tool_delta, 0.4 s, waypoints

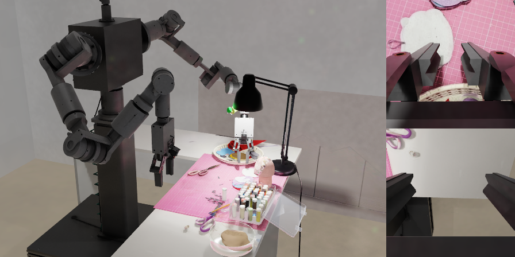R -94 660 1316, 0 100 0, -34 0 -94, 74. L 239 872 1942, -4 89 -45, -100 0 8, 26. Camera 922, 0 34 94, 100 0 0

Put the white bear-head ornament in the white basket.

R500500500 L516498539501499500501
